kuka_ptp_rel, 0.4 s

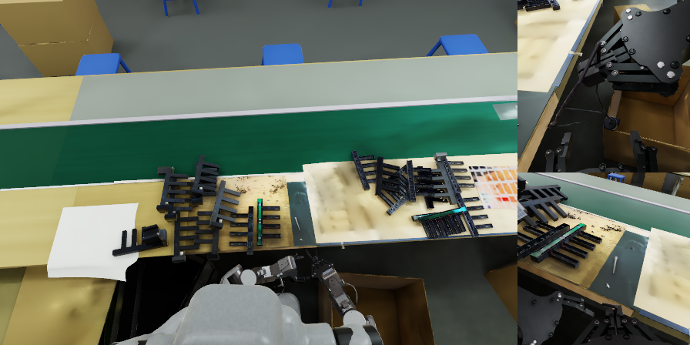R joints -56 18 11 -112 3 -17 16, 276 -257 73, 88 32 -35, 38 -91 14, 2. L joints -5 6 57 -77 4 6 -25, 260 -221 -1, 16 -89 -42, -99 -17 -1, 70. Camera 35 -49 1203, 48 -1 -87, -6 -100 -2

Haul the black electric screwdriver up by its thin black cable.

R: PTP_REL {A1 0.02, A2 0.01, A3 -0.04, A4 -0.01, A5 0.02, A6 0.09, A7 0.00}
R: GRIP(0.0)
L: PTP_REL {A1 -1.96, A2 -6.20, A3 1.33, A4 8.18, A5 0.98, A6 -1.29, A7 1.86}
L: GRIP(55.2)
